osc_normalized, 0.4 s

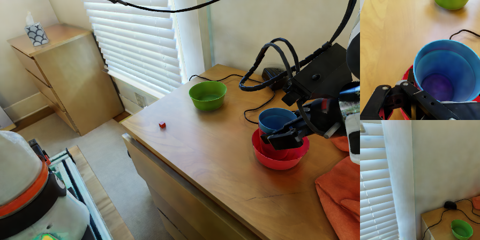R 470 -161 74, -5 77 -64, 100 7 1, 76. Camera 117 -385 434, 39 69 -61, 79 -59 -17

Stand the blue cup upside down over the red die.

[-0.001, -0.001, 0.344, -0.004, -0.003, -0.002, 0.18]
